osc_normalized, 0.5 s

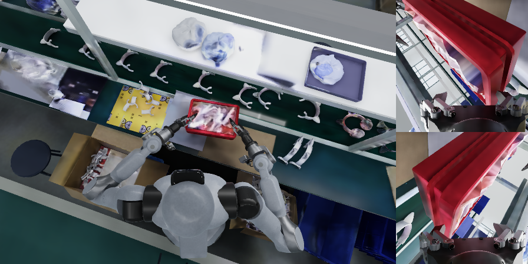R 426 -248 236, 89 38 -26, -3 61 80, 90. L 475 -15 228, 65 -70 -28, 26 55 -79, 90. Camera 1 -21 1312, 32 -2 -95, -3 -100 1

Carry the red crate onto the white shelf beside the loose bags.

[-0.018, -0.240, 0.574, -0.008, 0.005, -0.077, -0.93, 0.051, -0.262, 0.581, 0.006, -0.006, -0.089, -1.00]
